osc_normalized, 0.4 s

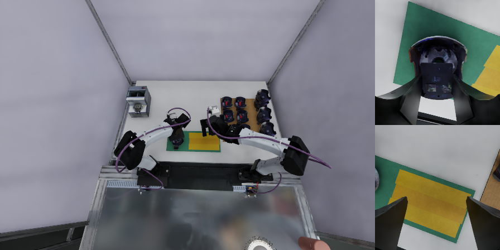R 241 -31 147, 70 30 -64, 34 -94 -7, 86. L 210 177 57, 38 15 -92, 34 -94 -1, 40. Camera -182 57 966, 47 5 -88, 4 -100 -3

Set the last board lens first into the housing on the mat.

[0.000, 0.000, 0.000, 0.003, 0.001, -0.002, -0.99, 0.001, 0.002, -0.045, 0.023, 0.032, -0.003, 0.37]
